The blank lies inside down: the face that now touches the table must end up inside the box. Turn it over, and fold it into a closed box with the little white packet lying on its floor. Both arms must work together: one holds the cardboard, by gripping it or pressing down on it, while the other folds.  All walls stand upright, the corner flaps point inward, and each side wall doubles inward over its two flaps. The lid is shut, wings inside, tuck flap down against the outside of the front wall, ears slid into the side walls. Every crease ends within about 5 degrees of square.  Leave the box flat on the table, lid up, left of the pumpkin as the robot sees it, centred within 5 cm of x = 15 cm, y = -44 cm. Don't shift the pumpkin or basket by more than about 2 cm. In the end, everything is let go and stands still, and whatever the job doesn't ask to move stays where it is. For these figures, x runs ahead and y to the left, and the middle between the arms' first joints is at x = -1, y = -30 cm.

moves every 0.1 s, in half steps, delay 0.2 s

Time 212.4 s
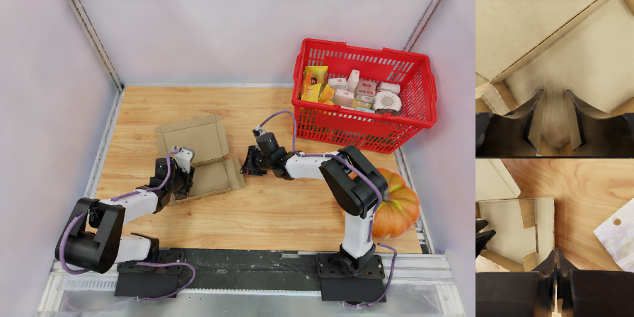C560 R499732372441569542580557520001 L452734363527569567593500463031

L484526472485496507500
L486526471485496505500
L484526472485496505500
L482526472485496507500
L482526472485496507500
L484526472485496505500
L482526472485496505500
L482526472485496505500
L484526472485496507500
L486526471485496505500
L484526472485496505500
L482526472485496507500
R509504497497502492500 L482526472485496507500
R518510492496504487500 L484526472485496505500
R520504491496506476500 L482526472485496505500
R520500489497506467500 L482526472485496505500
R517494488502506455500 L484526472485496507500
R515490489504504450500 L486526471485496507500
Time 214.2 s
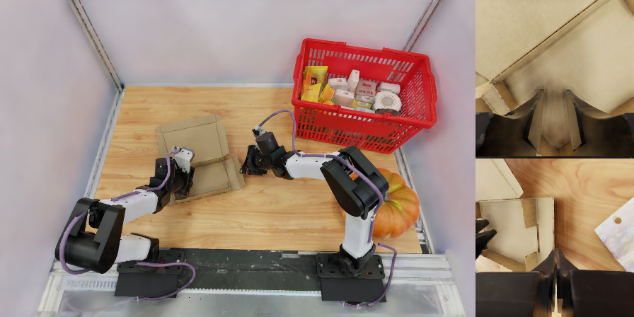C560 R498730372444571543582553519001 L452734363527569567593500463031

R511488488507504445500 L486526471485496507500
R506488487508504442500 L482526472485496507500
R502490489509502440500 L482526472485496507500
R502498493511502439500 L480526473485494507500
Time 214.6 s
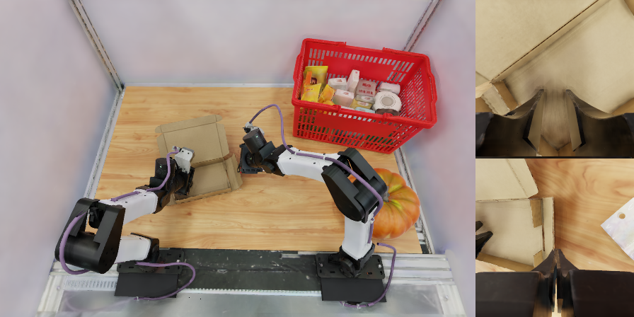C560 R495725370457578546590537521001 L452734363527569567593500463031

R499508498511502446500 L481528475485494507500
R496510501510500454500 L481526475485494507500
R494510502509500463500 L481526475485496507500
R495508504507498472500 L482524477487496506500
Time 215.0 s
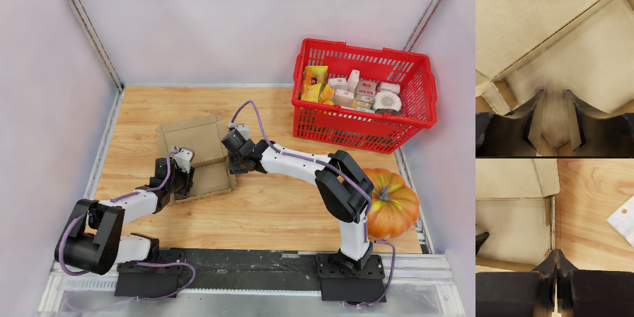C560 R491722368474583549596517522001 L452734363528569567593499463031

R493508504508498478500 L482524477487496506500
R491508505508498485500 L483526474487496506500
R487508506506496487500 L483524476487496506500
R483506506507496489500 L483524476487496506500
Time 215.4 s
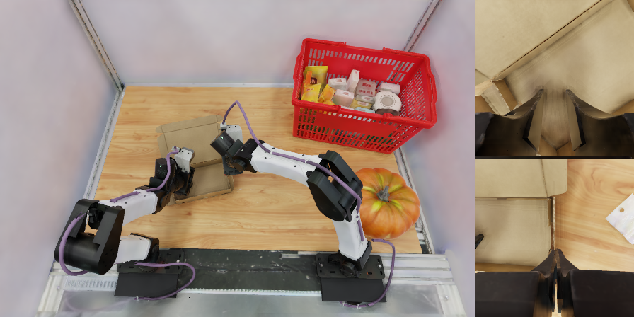C560 R490722368481584551597508522001 L452734363528569567593499463031

R477504508507496489500 L481526475485496507500
R477504508508496491500 L481526475485496507500
R482506508506496494500 L483526476487496506500
R486506509507496496500 L483524476487496506500
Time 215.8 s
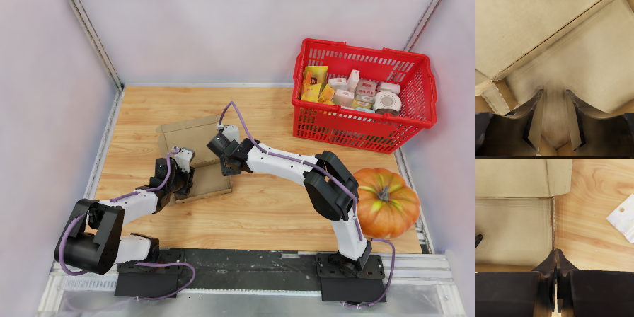C560 R488722368483584551597505523001 L452734363527569567593499463031

R489506510507498496500 L485524475487496506500
R489506510507498496500 L483524476487496506500
R489506510507498496500 L483524476487496506500
R491504510505498496500 L482524477487496506500
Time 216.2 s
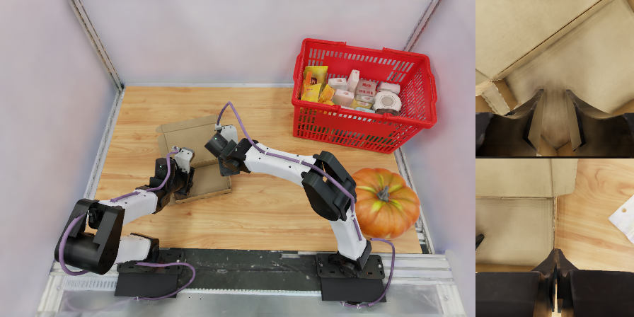C560 R488722368484584551597505523001 L452734363527569567593499463031

R492502509506498498500 L483524476487496506500
R497500509 L483524476487496506500
R499500509 L485524475487496506500
R499500509 L483524476487496506500
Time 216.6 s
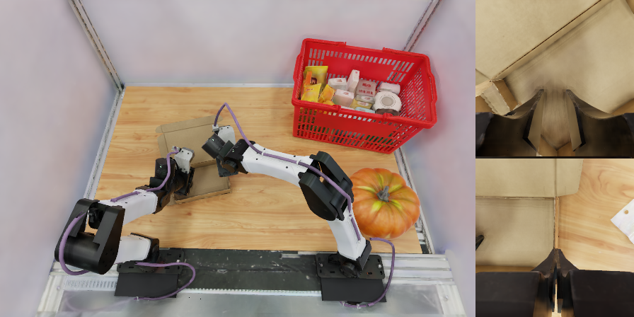C560 R486722368485584552597503524001 L452734363527569567593499463031

R499500509 L483524476487496506500
R498500507 L482524477487496506500
R500500506 L483524476487496506500
R500500506 L483524476487496506500
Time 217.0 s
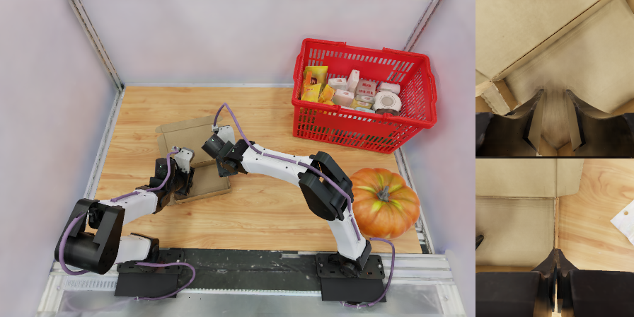C560 R486722368484584552597502525001 L452734363527569567593499463031

R499500504 L485526475487496506500
R501500504 L483526476487496506500
L483524476487496504500
L483524476487496506500
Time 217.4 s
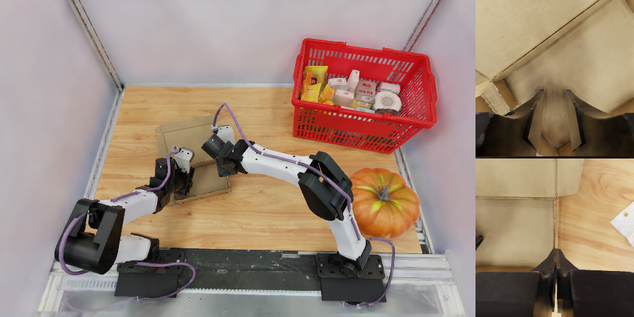C560 R486722368484584553597502526001 L452734363527569567593500464031

L483524476487498504500
L485524475487498504500
R494500500499502504521 L485524475487498504500
R487498498499502509521 L487524475487498504500
R475498494496502514523 L487524475487498504500
R471502484490500514508 L487524475487498504500
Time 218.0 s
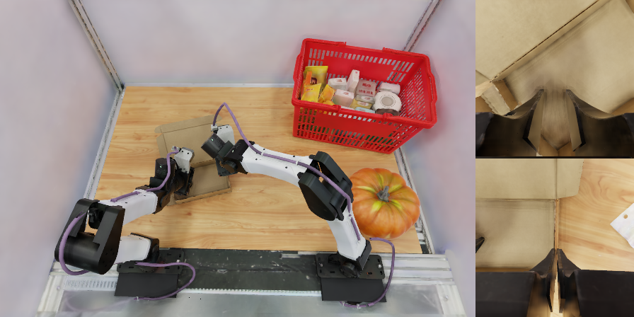C560 R485721370482581555597504525020 L452734363527569567593500464031

R473508477486500515505 L487524475487498504500
R474514473484498516500 L487524475487498504500
R476520468482498517500 L487524475487498504500
R478526465482496515500 L487524475487498504500
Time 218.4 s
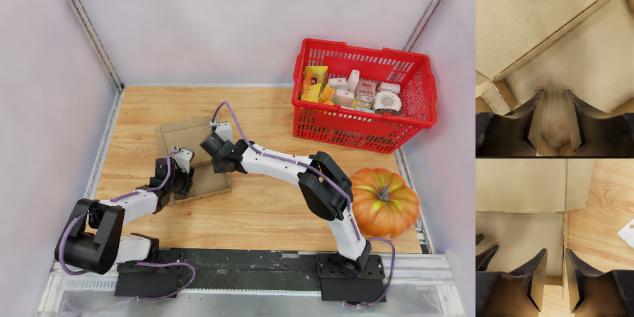C560 R481720372478579558597510524027 L452734363527569567593500464031

R483538463480496511500 L487524475487498504500
R491546461481496506500 L487524475487498504500
R499550458480496503500 L487524475487498504500
R504554456480496496500 L487524475487498504500
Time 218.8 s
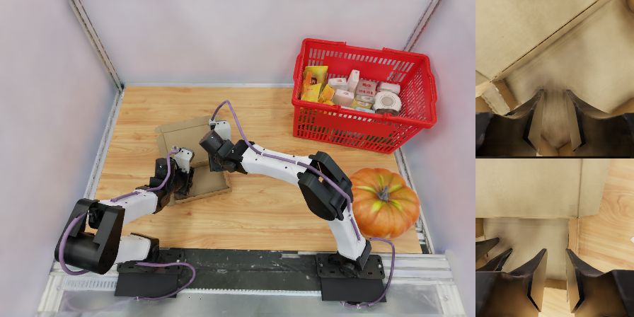C560 R477719372471576558595517525027 L452734363527569567593500464031

R508554455479496494500 L487524475487498504500
R511556456479496494500 L487524475487498504500
R512554456479496494500 L487524475487498504500
R512550456479496494500 L487524475487498504500
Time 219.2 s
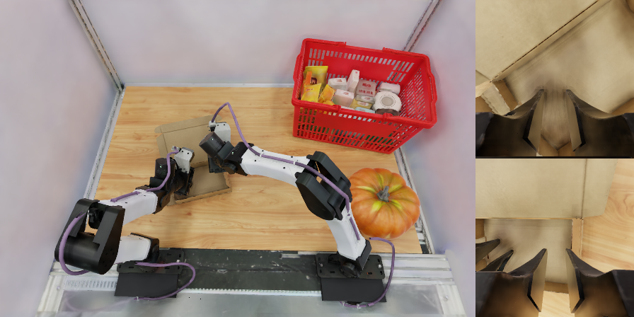C560 R477721372471576558595518524027 L452734363527569567593500464031

R511544456479494494500 L487524475487498504500
R512544456478494492500 L487524475487498504500
R513542458478494492500 L487524475487498504500
R513540458480496492500 L487524475487498504500
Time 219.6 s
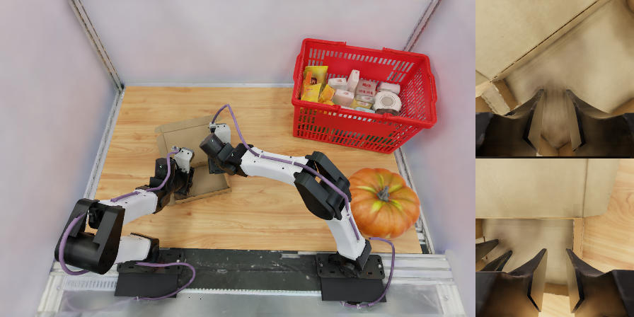C560 R476723372470576558595519524027 L452734363527569567593500464031

R513540458480496492500 L487524475487498504500
R514536461480496492500 L487524475487498504500
R514530468485496492500 L487524475487498504500
R514520478490498495500 L487524475487498504500
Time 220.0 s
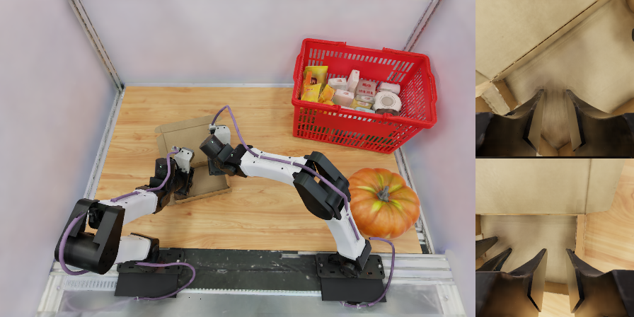C560 R476725369470579554595519525027 L452734363527569567593500464031

R511512490494500496500 L487524475487498504500
R506502498 L487524475487498504500
R497492505 L487524475487498504500
R496490508 L487524475487498504500
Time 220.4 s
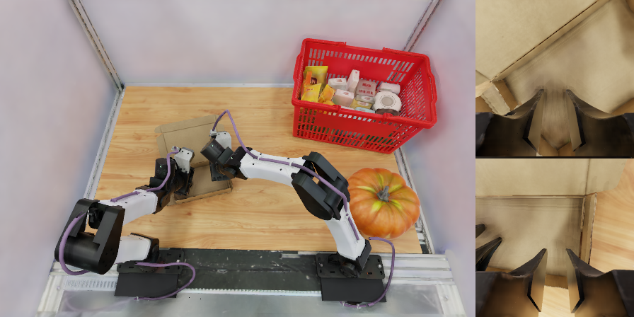C560 R479729366472583549595517525027 L452734363527569567593500464031

R494490508 L487524475487498504500
R494490508 L487524475487498504500
R494490508 L487524475487498504500
R494490508 L487524475487498504500
R494490508 L487524475487498504500
R494490508 L487524475487498504500
R494490506 L487524475487498504500
R503482503501500497500 L487524475487498504500
R514474497499500492500 L487524475487498504500
R516458499501500489500 L487524475487498504500
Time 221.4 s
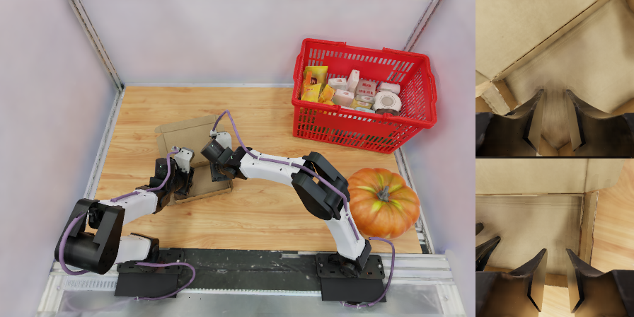C560 R478728366472583549595518525027 L452734363527569567593500464031

R521444499500500487500 L487524475487498504500
R523430507504498488500 L487524475487498504500
R527420512507496489500 L487524475487498504500
R550428517509496490500 L487524475487498504500
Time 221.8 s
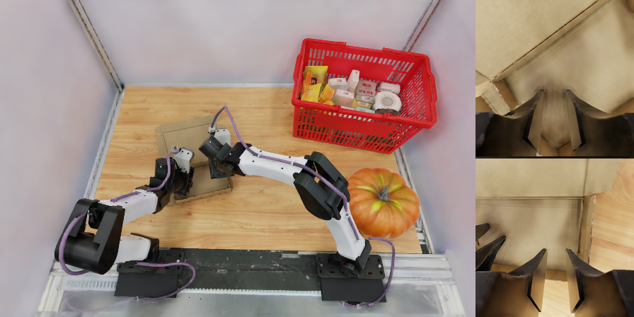C560 R478722367474583549596516524027 L452734363527569567593500464031

R571432522509496490500 L487524475487498504500
R587448527510500492500 L487524475487498504500
R599470530509502490500 L487524475487498504500
R587506521505502490500 L487524475487498504500
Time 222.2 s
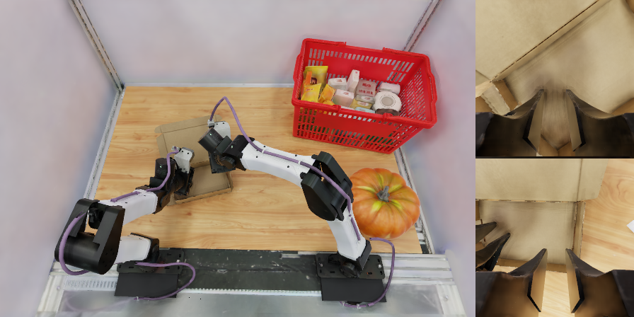C560 R482714369474582551596513527027 L452734363527569567593500464031

R562528515506500492500 L487524475487498504500
R544542504502500493500 L487524475487498504500
R537548496499500492500 L487524475487498504500
R515530495 L487524475487498504500
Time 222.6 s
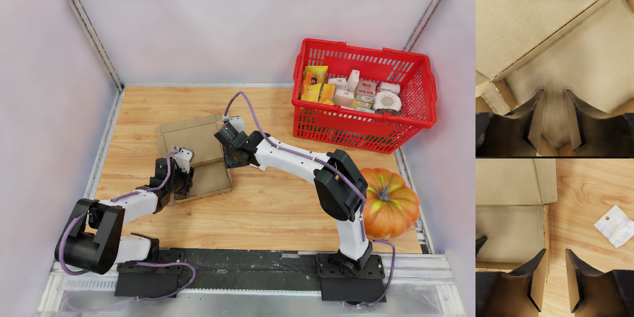C560 R493718371480583552597508524027 L452734363527569567593500464031

R496518495 L487524475487498504500
R482512496 L487524475487498504500
R475514496505502496500 L487524475487498504500
R464516493505500496500 L487524475487498504500
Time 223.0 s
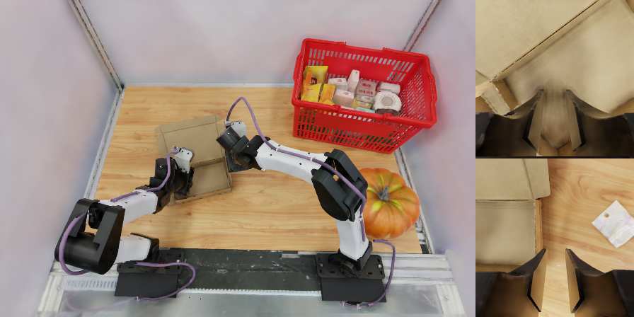C560 R494721371481584551597507524027 L452734363527569567593500464031

R464516493505500496500 L487526473487498504500
R473512496 L487524475487498504500
R482516498 L487526475487498504500
R489516498501502496500 L487526475487498504500
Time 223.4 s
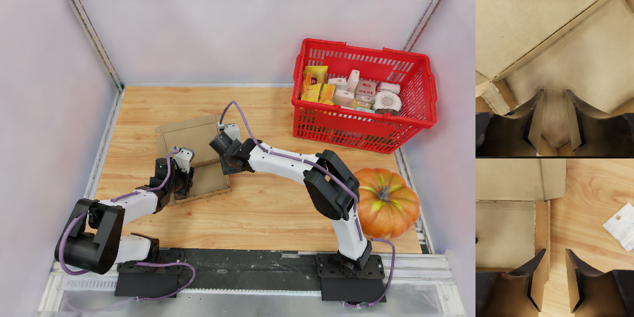C560 R488723370481583553596505526027 L452734363527569567593500464031

R488518496 L487526475487498504500
R485518494 L487524475487498504500
R491516492 L487522475487498504500
R496516493 L487522475487498504500
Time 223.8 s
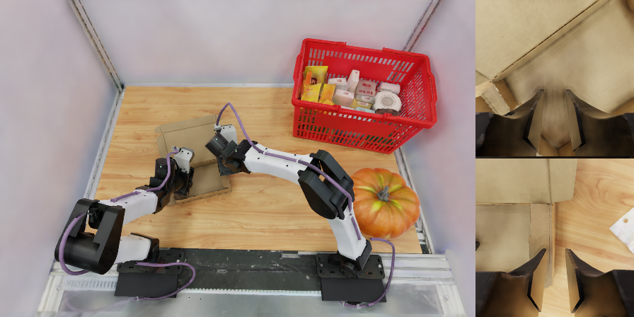C560 R487725370482583553597504525027 L452734363527569567593500464031

R497518492501500496500 L487524475487498504500
R499518492 L487526475487498504500
R500516494 L487524475487498504500
R500514494 L487524475487498504500
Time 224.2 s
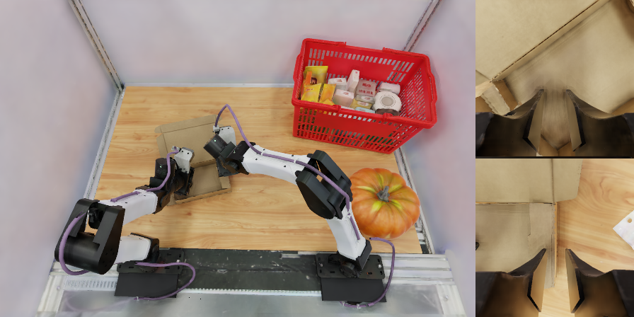C560 R486726370483583553597504525027 L452734363527569567593500464031

R500512494 L487522475487498504500
R500512494 L487524475487498504500
R500512494 L487524475487498504500
R500512494 L487526475487498504500
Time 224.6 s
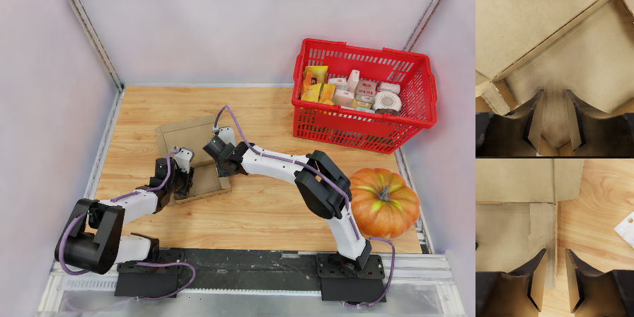C560 R486726370483583553597503525027 L452734363527569567593500464031

R503510495 L487524475487498504500
R503506497 L487524475487498504500
R506504498 L487524475487498504500
R506504498 L487524475487498504500
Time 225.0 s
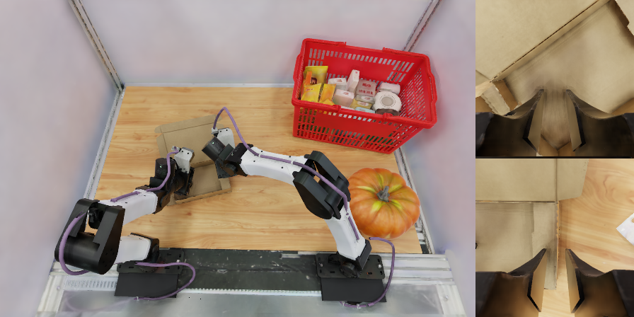C560 R485727369484583554597503526027 L452734363527569567593500464031

R506504498 L487524475487498504500
R506504498 L487524475487498504500
R506504498 L487524475487498504500
R506504498 L487524475487498504500
R506504498 L487524475487498504500
R504502499 L487524475487498504500
L487524475487498504500
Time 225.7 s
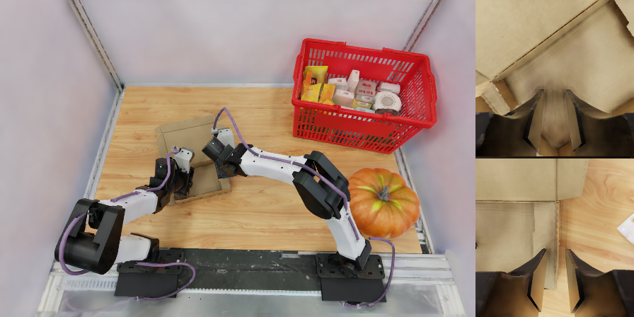C560 R486728369484583554597503525027 L452734363527569567593500464031

L487524475487498504500
L487524475487498504500
R500504500501500497500 L487524475487498504500
R499510503503500495500 L487524475487498504500
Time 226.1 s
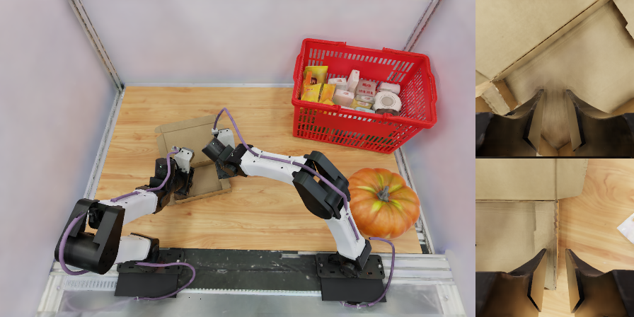C560 R486728369484583553597503525027 L452734363527569567593500464031

R499516503502500493493 L487524475487498504500
R501520502502500493493 L487524475487498504500
R501518502501500496494 L487524475487498504500
R501514504501500496492 L487524475487498504500
R501508502501500497492 L487524475487498504500
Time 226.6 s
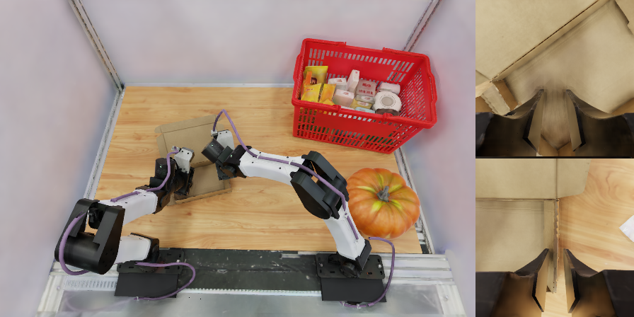C560 R486731369486584553597501525021 L452734363527569567593500464031

R501504502501500497494 L487524475487498504500
R501504504 L487524475487498504500
R501504504503500497493 L487524475487498504500
R503504503501500497493 L487524475487498504500
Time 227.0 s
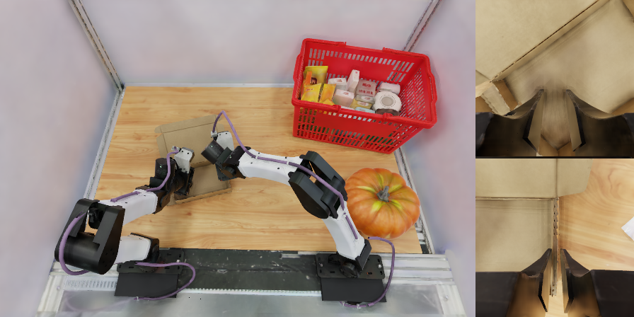C560 R486731369486584553597501525014 L452734363527569567593500464031

R503504503501500497495 L487524475487498504500
R503504503 L487524475487498504500
R503504503 L487524475487498504500
R503504503 L487524475487498504500
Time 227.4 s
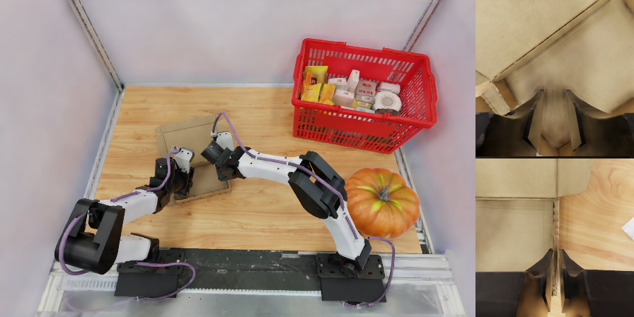C560 R486731369486583553597500525009 L452734363527569567593500464031

R503504503 L487524475487498504500
R503504503 L487524475487498504500
R503504503 L487524475487498504500
R501504504 L487524475487498504500
R501504502 L487524475487498504500
R501504502 L487524475487498504500
L487524475487498504500
L487524475487498504500
L487524475487498504500
L487524475487498504500
L487524475487498504500
L487524475487498504500
L487524475487498504500
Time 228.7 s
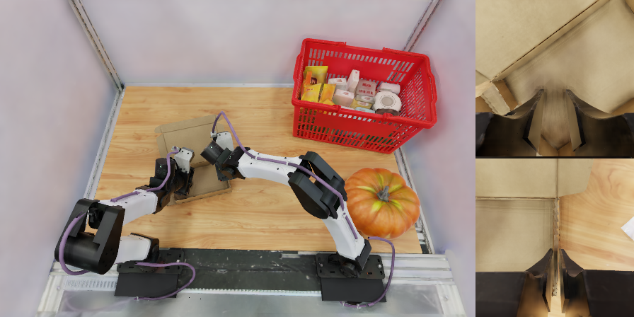C560 R486731369486583554597500525009 L452734363527569567593500464031

R502502499501500497506 L487524475487498504500
R504502501503500495506 L487524475487498504500
R504506501502500493505 L487524475487498504500
R503496501503502495500 L487524475487498504500
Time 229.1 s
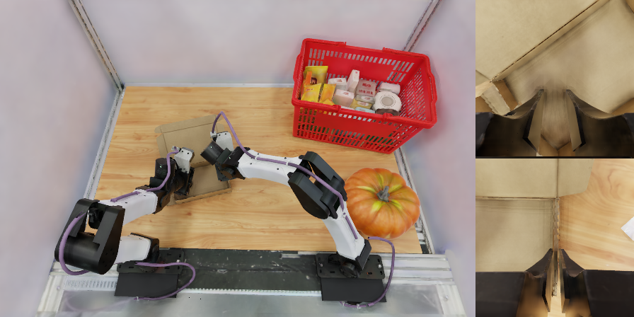C560 R486733369488583554597498526014 L452734363527569567593500464031

R499488503 L487524475487498504500
R499492503503502495500 L487524475487498504500
R499492503503502497495 L487526475487498504500
R499492503501502497495 L487526475487498504500
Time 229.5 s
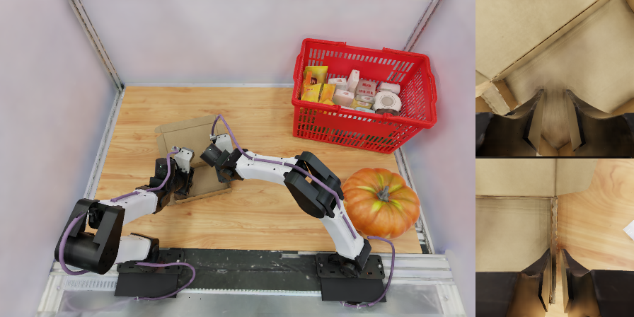C560 R486735369490584554597495526014 L452734363527569567593500464031

R501492502 L487524475487498504500
R503492501 L487522475487498504500
R502492499 L487522475487498504500
R502492499 L487524475487498504500
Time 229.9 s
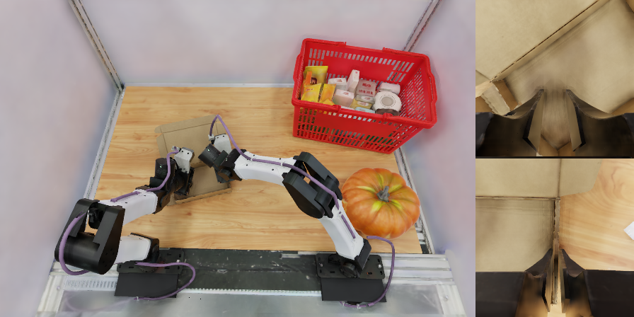C560 R486735369490583554596494526010 L452734363527569567593500464031

R502492499502502499491 L487526473487498504500
R503492501502502499491 L487526475487498504500
R502492499500502500493 L487524475487498504500
R503492501501502502493 L487526473487498504500
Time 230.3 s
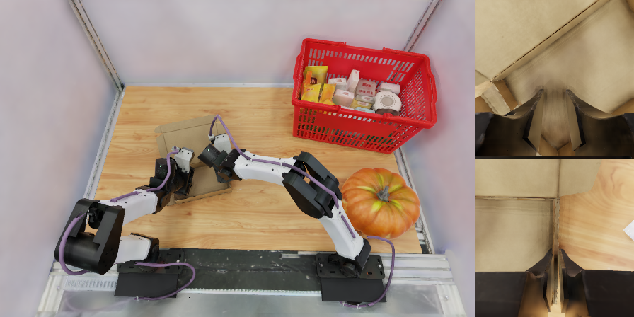C560 R486735369491583555596494526008 L452734363527569567593500464031

R500492500501502502494 L487524475487498504500
R499492498 L487524475487498504500
R499492498 L487526475487498504500
R500494500 L487524475487498504500
R500494500 L487524475487498504500
R500494500 L487524475487498504500
R500494500 L487524475487498504500
R500494500 L487524475487498504500
R500494500 L487524475487498504500
R500494500 L487524475487498504500
R500494500 L487524475487498504500
R500494500 L487524475487498504500
R500496500 L487524475487498504500
R500496500 L487524475487498504500
R504498494498500501514 L487524475487498504500
R507500489494500502511 L487524475487498504500
R506482487494500502509 L487524475487498504500
R501462489494496506500 L487524475487498504500
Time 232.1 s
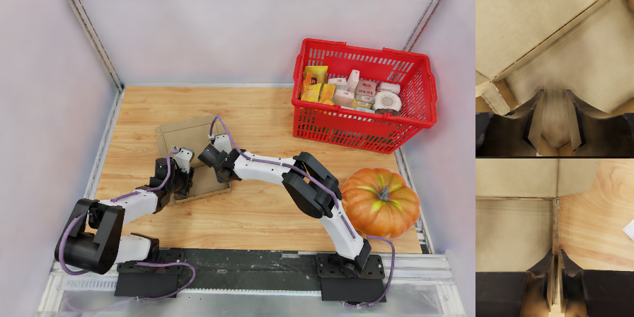C560 R487735369492583555597493524018 L452734363527569567593500464031

R482436496495492516500 L487524475487498504500
R465412503496488527500 L487524475487498504500
R459400522497486541500 L487524475487498504500
R455396543498482556500 L487524475487498504500
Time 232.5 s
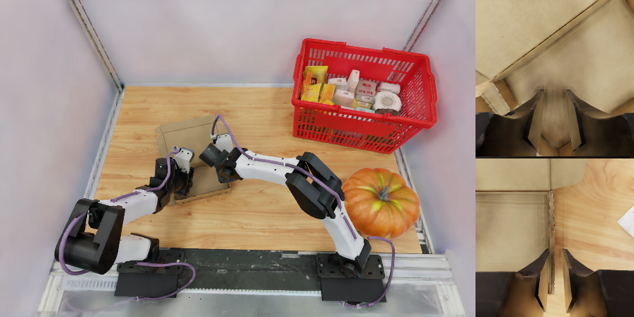C560 R487730367491584553597496524018 L452734363527569567593500464031

R464410561500470561507 L487524475487498504500
R467426572502458563507 L487524475487498504500
R479460564504442556509 L487524475487498504500
R481482555505430551500 L487524475487498504500
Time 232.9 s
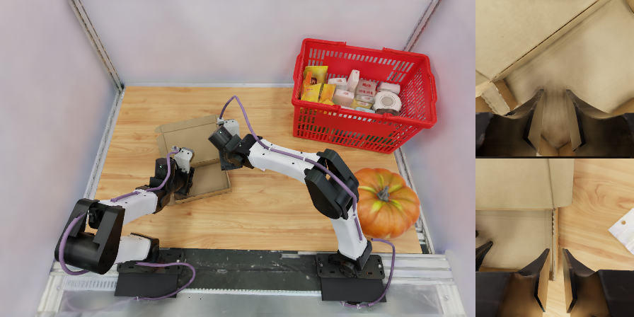C560 R488717375472581551595517525024 L452734363527569567593500464031

R477496550507434546506 L487524475487498504500
R469494553510440543500 L487524475487498504500
R446504548512452536500 L487524475487498504500
R433530539509458527500 L487524475487498504500
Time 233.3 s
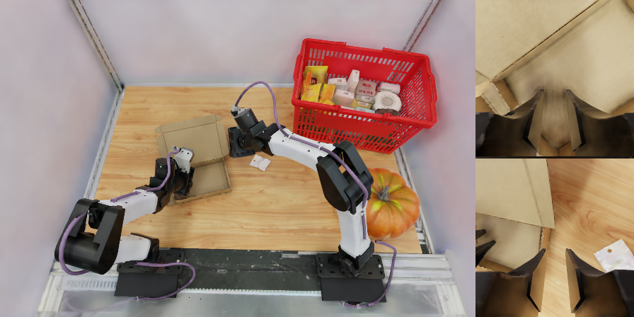C560 R493717385450575543585534540030 L452734363527569567593500464031

R434530524507466521500 L487524475487498504500
R443510517508472518500 L487524475487498504500
R454486513512478517500 L487524475487498504500
R457474517515480518500 L487524475487498504500
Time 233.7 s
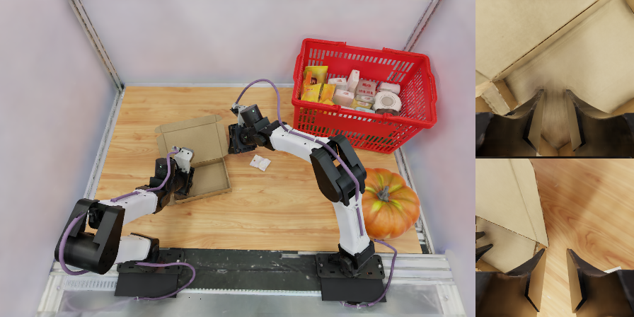C560 R490724388443574536580539546030 L452734363527569567593500464031

R459476516514482516500 L487524475487498504500
R461478515514482516500 L487524475487498504500
R467482513511484513500 L487524475487498504500
R475492508508488510500 L487524475487498504500
